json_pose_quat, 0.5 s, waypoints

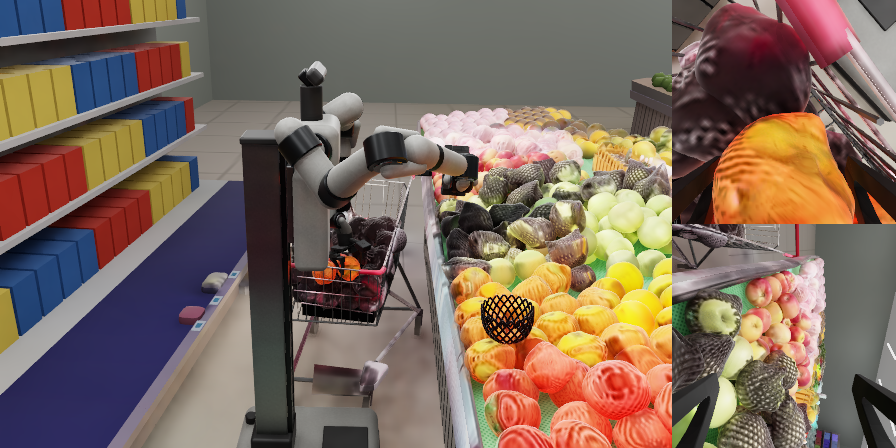R 420 50 159, 2 96 -28, 6 28 96, 89. L 134 397 -299, 17 -13 -98, -72 -70 -3, 79. Base. Camera 148 -1679 628, -3 94 -34, 100 3 0
{"right": {"position": [0.420, 0.050, 0.159], "rotation": [0.008, -0.029, -0.800, -0.599], "gripper": 0.089}, "left": {"position": [0.134, 0.397, -0.299], "rotation": [0.026, 0.915, -0.389, 0.104], "gripper": 0.079}, "base": [0.000, 0.000, 0.000]}

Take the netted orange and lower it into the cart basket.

{"right": {"gripper": 0.090}, "left": {"position": [0.138, 0.401, -0.311], "rotation": [0.013, 0.917, -0.387, 0.097], "gripper": 0.069}}
